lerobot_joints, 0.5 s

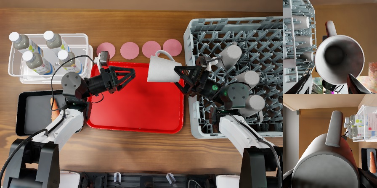R joints 1 96 37 68 -63 100, 366 -89 249, 41 91 7, -2 8 -100, 66. L joints -5 97 40 57 64 -87, 368 55 238, 34 -94 1, -2 0 100, 41. Camera 145 5 880, 23 2 -97, 2 -100 -2
{"right_j1.pos": 1.1, "right_j2.pos": 95.9, "right_j3.pos": 36.9, "right_j4.pos": 68.0, "right_j5.pos": -63.5, "right_j6.pos": 100.0, "right_grip.pos": 69, "left_j1.pos": -4.8, "left_j2.pos": 97.4, "left_j3.pos": 40.4, "left_j4.pos": 56.9, "left_j5.pos": 63.6, "left_j6.pos": -87.4, "left_grip.pos": 44}

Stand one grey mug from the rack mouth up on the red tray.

{"right_j1.pos": 1.1, "right_j2.pos": 95.9, "right_j3.pos": 36.9, "right_j4.pos": 68.0, "right_j5.pos": -63.5, "right_j6.pos": 100.0, "right_grip.pos": 26, "left_j1.pos": -5.3, "left_j2.pos": 99.6, "left_j3.pos": 39.4, "left_j4.pos": 58.6, "left_j5.pos": 62.5, "left_j6.pos": -88.5, "left_grip.pos": 43}
